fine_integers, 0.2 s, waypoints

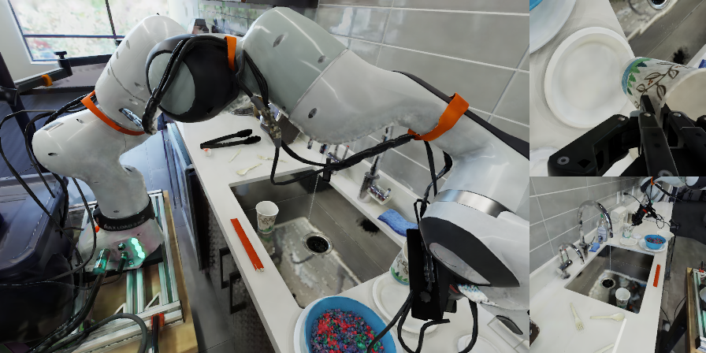R 575 -420 309, 32 49 -81, 41 70 59, 8. Camera 105 -601 774, 35 76 -55, 92 -39 5
57549,-42022,30891,7523,27247,8736,848

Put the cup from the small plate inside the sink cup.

57217,-41721,31365,7970,27175,8846,821
